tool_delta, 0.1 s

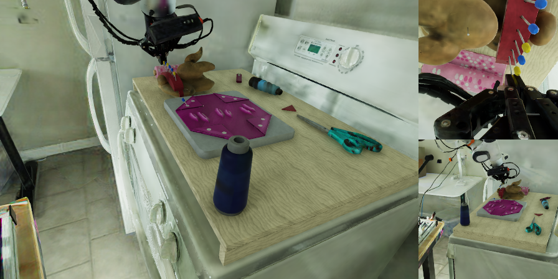R -140 194 777, -7 88 47, -84 21 -51, 6. Camera 348, 2 53 85, 100 -5 0

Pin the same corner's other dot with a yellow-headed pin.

R477501473500500501495
